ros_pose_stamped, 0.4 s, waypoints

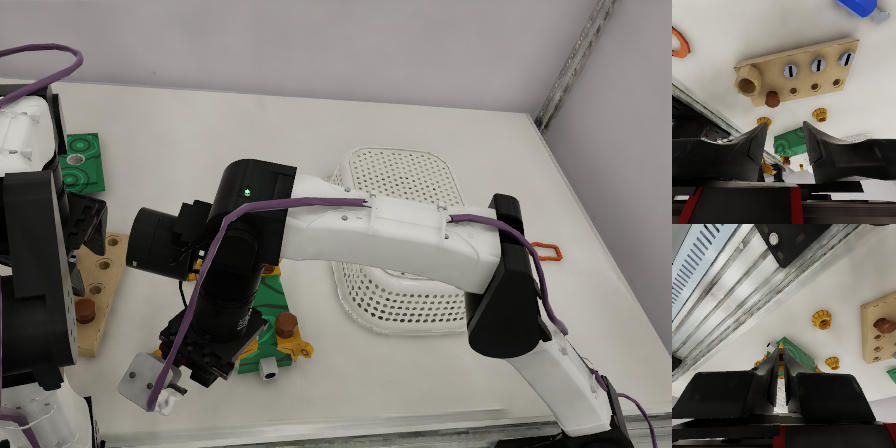R 109 147 112, -19 13 -97, 61 79 -1, 8. L 252 314 105, 12 3 -99, 95 -29 10, 58. Camera -249 190 731, 66 -24 -71, -15 -97 19
right_pose: {position: {x: 0.1087, y: 0.1473, z: 0.1117}, orientation: {x: -0.319, y: -0.941, z: -0.033, w: 0.112}}
right_gripper: {position: 0.0077}
left_pose: {position: {x: 0.2518, y: 0.3141, z: 0.1054}, orientation: {x: 0.801, y: 0.596, z: 0.055, w: 0.024}}
left_gripper: {position: 0.0579}

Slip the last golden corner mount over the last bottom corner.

right_pose: {position: {x: 0.1209, y: 0.1414, z: 0.0721}, orientation: {x: -0.316, y: -0.945, z: -0.015, w: 0.079}}
right_gripper: {position: 0.0000}
left_pose: {position: {x: 0.2352, y: 0.3222, z: 0.0804}, orientation: {x: 0.762, y: 0.648, z: -0.002, w: -0.005}}
left_gripper: {position: 0.0583}
